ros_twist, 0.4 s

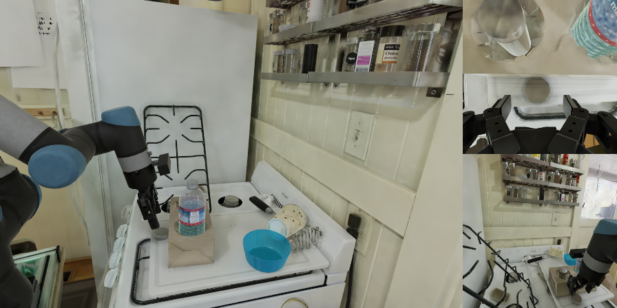R 350 66 129, 23 -7 -97, -27 -96 0, 67. Camera 239 -552 513, 46 84 -31, 88 -46 5

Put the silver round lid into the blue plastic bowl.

twist: {linear: {x: 0.014, y: -0.004, z: -0.060}, angular: {x: 0.00, y: -0.01, z: 0.00}}
gripper: {position: 0.064}
